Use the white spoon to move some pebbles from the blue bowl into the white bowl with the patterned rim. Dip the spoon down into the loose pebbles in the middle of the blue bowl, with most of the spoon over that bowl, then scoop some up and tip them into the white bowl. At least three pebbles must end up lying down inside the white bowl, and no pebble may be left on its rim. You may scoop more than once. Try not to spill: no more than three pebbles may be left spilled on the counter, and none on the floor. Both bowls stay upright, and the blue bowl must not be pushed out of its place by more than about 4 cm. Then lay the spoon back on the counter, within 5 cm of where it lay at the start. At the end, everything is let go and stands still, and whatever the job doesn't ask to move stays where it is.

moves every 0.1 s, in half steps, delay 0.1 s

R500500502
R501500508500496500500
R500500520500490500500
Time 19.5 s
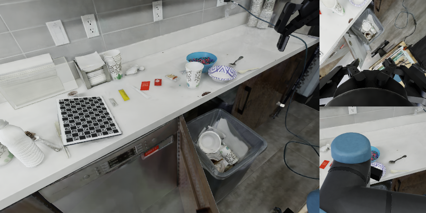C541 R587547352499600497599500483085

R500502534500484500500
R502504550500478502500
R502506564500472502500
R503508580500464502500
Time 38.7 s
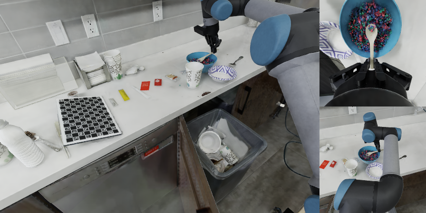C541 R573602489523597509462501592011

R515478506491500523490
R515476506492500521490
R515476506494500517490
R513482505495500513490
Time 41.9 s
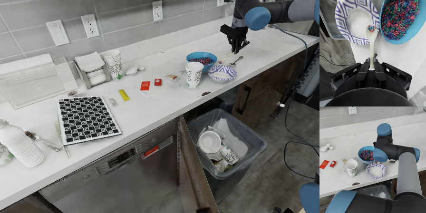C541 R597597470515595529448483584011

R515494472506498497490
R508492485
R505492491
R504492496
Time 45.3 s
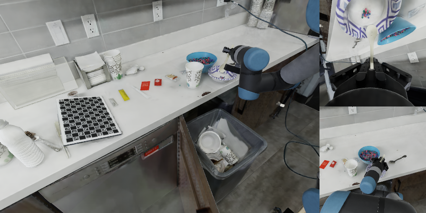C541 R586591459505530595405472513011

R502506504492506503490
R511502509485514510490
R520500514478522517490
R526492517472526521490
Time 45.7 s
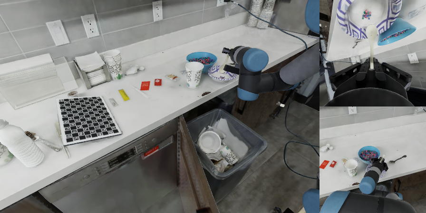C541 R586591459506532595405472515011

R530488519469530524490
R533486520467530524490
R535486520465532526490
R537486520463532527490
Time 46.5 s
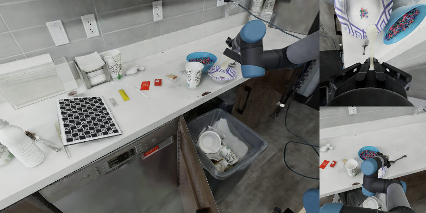C541 R593590463518557580418463545011

R525490511472522517490
R525492511472520517490
R525492511472520517490
R521492510477516513490
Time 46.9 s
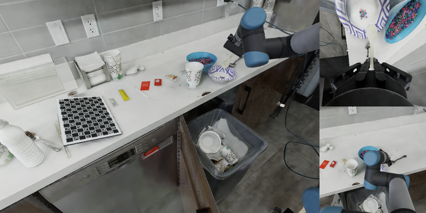C541 R596590464520568571425464556011

R521492508477516513490
R519492508477514513490
R519494508477514513490
R519494508477514513490
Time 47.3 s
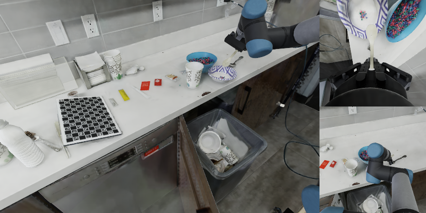C541 R598590465520576562431466564011

R517494506481512510490
R515494504481512510490
R515496504483510510490
R513498505483510510490
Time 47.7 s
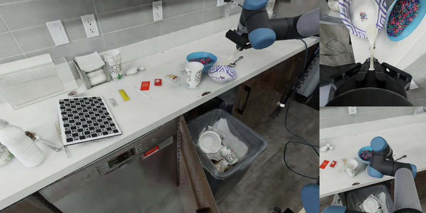C541 R600590466520582554436469570011

R513500505483508510490
R511500505483508510490
R511502505483508508490
R511502505485508508490
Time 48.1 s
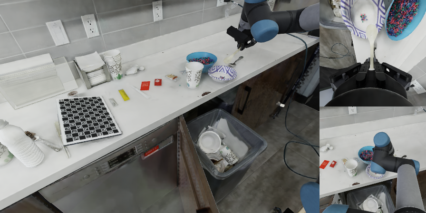C541 R601590466518586548439471574011

R510502503485508508490
R510504503485508508490
R510504503485508508490
R510504503485506508490
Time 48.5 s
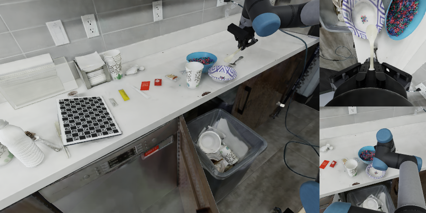C541 R602590466517589542442474578011

R510504503485506508490
R510504503485506508490
R510504503483506508490
R508504503485506508490
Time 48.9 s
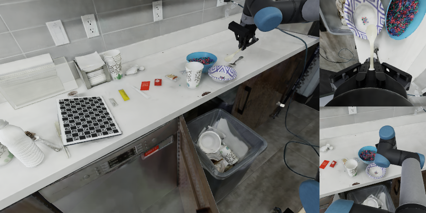C541 R603590466515592536445477580011

R506502503489506505490
R504502504492504503490
R504502502
R504502502
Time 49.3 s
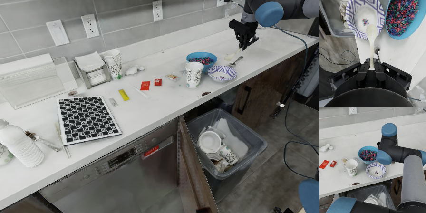C541 R603590467514594531447480582011

R504502502
hold
hold
hold
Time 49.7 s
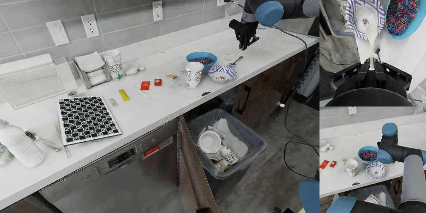C541 R603590467514594530447481583011

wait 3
R513516505495502505490
R552556518479508513490
R600606528460514523490
R643646532446522535490
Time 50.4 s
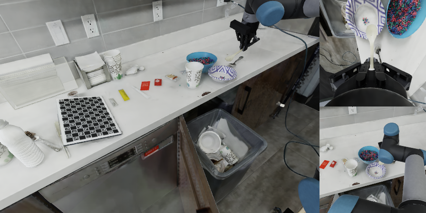C541 R606593468512595527449482584011

R662660525440526541490
R645640515448524538490
R605600506463518529490
R565560502478512519490
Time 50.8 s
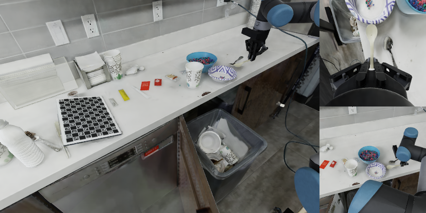C541 R623610471499600505459496591011

R534532500487506510490
R516514500495502505490
R506506499
R502504500
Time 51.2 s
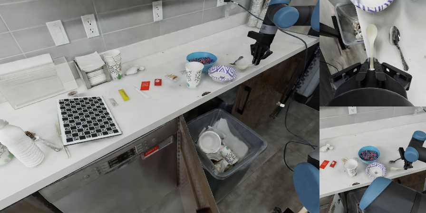C541 R629616471493600497462500593011

hold
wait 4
R500504500
R500508500
R500512500
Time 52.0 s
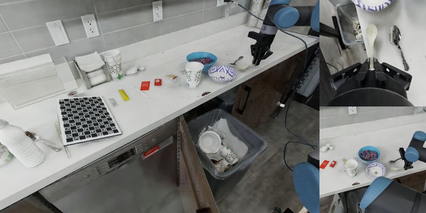C541 R629616471493600497462500593011

R500514498
R500516498
R500516498
R500516498
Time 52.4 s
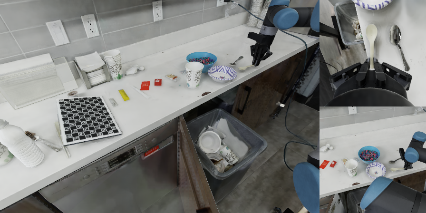C541 R629617471493600498462500593011

R500516498
R500514498
R500514498
R500512498
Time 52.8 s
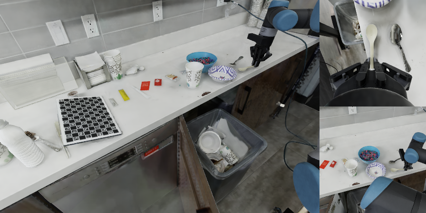C541 R629619471493600498462500593011

R500512498
R500512498
R500512498
R500512498
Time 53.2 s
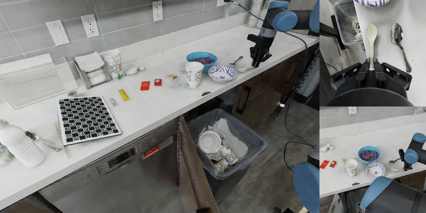C541 R629620472493600498462500593011

R500512498
R500512498
R500512498
R500512498
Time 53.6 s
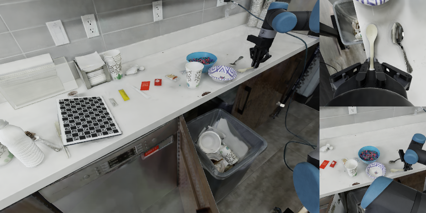C541 R629621472493600498462500593011

R500510498
R500508498
R500506496
R500506496
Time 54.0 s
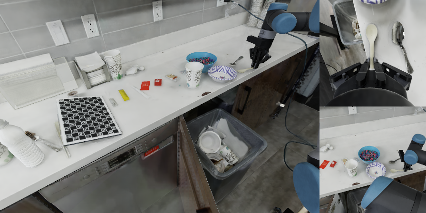C541 R629622472493600498462500593011

R500504498
R500504498
hold
hold
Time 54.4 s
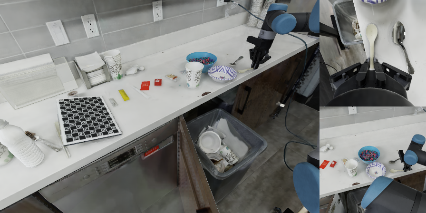C541 R629622471493600497462500593011

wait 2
R500500500500500500534
R500500500500500500534
R500498500498500500534
R500498500498500500534
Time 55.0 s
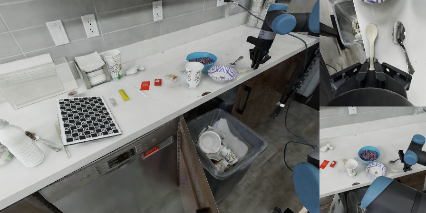C541 R629622471493600497462500593016

R500496500498500500524
R500494500500500500508
R500482502
R498470502
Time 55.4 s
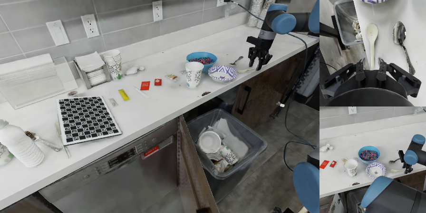C541 R629622471493600496462501593045

R498460502
R498450502
R500444502
R500442504
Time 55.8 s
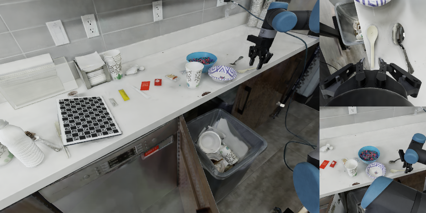C541 R629620471493600496462501593045

R500440504
R500438504
R498438504
R498438502
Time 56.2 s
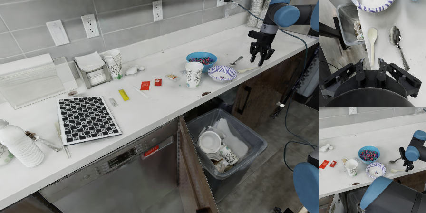C541 R629615471493600496462501593045

R498436502
R500438502
R500448502
R500460502
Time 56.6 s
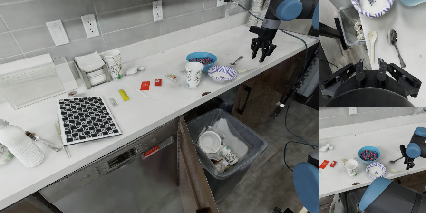C541 R629609471493600496462501593045

R498470502
R498478504
R498484504
R500490502
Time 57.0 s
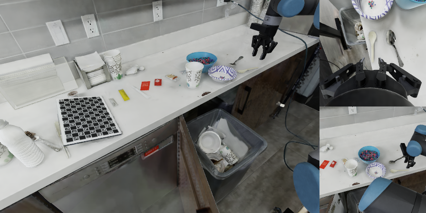C541 R629606471493600496462501593045

R500496502
R498500500
hold
hold
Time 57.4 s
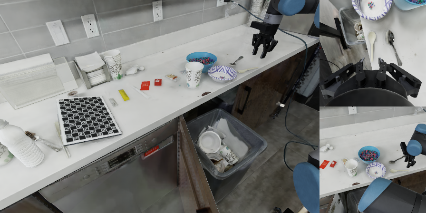C541 R629604471493600497462500593045

R500504500
R500504500
R500504500
R500504498
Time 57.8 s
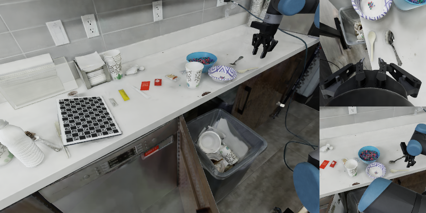C541 R629604471493600497462500593045

R500504498
R500504498
hold
hold
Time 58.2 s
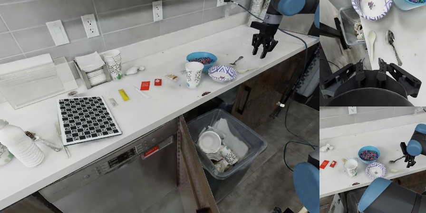C541 R629604471493600497462500593045

hold
hold
hold
hold
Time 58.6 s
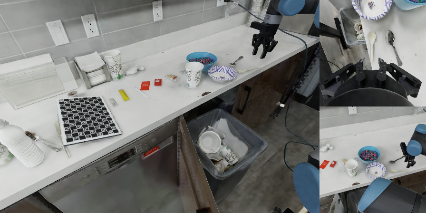C541 R629605471493600497462500593045

done
